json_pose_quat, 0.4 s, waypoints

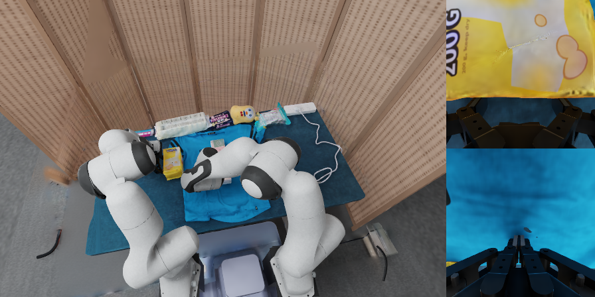R 387 184 24, -4 33 -94, -100 -9 1, 1. L 536 359 25, 1 -35 -94, -100 -7 1, 85. Camera -163 42 1186, 56 -2 -83, -7 -100 -2
{"right": {"position": [0.387, 0.184, 0.024], "rotation": [0.110, -0.728, 0.664, 0.128], "gripper": 0.001}, "left": {"position": [0.536, 0.359, 0.025], "rotation": [0.125, 0.719, -0.672, 0.126], "gripper": 0.085}}

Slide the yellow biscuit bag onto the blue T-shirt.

{"right": {"position": [0.392, 0.188, 0.006], "rotation": [0.115, -0.734, 0.657, 0.129], "gripper": 0.000}, "left": {"position": [0.543, 0.296, 0.026], "rotation": [0.117, 0.737, -0.652, 0.134]}}
